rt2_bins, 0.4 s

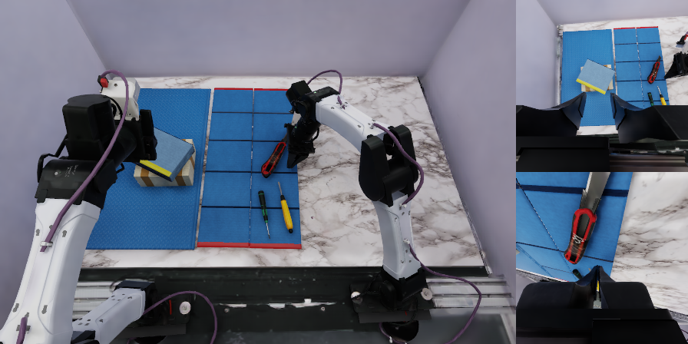R 390 -88 48, 2 24 -97, -5 -97 -24, 0. L 316 275 296, 84 -7 -54, -10 -100 -1, 48. Camera -94 40 851, 49 -3 -87, -6 -100 0

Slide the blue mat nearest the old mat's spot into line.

0 128 128 129 128 128 128 255 128 128 128 128 128 128 102
